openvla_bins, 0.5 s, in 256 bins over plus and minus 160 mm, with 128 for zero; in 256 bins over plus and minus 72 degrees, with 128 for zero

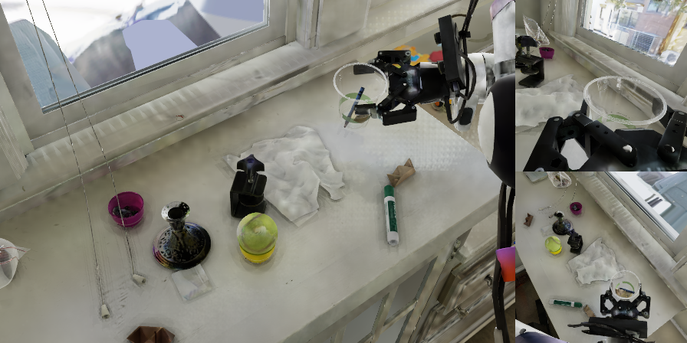R 174 -148 991, -97 6 22, 6 -87 49, 88. Camera 744, 0 -67 -74

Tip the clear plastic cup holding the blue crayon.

128 129 129 191 123 113 254
